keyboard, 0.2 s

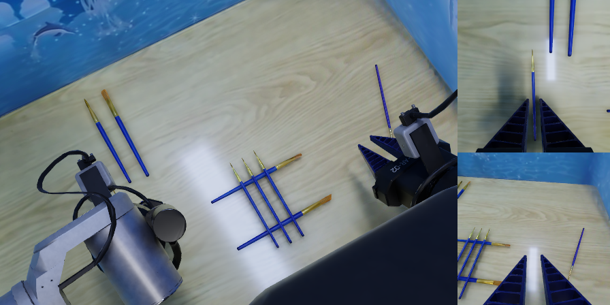R 214 763 253, -49 57 65, 80 1 60, 23. L -153 837 140, -18 94 29, 85 -1 53, 17. Camera 874, 0 95 30, 100 0 0

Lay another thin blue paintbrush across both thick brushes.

R> x1 L> f11 s1
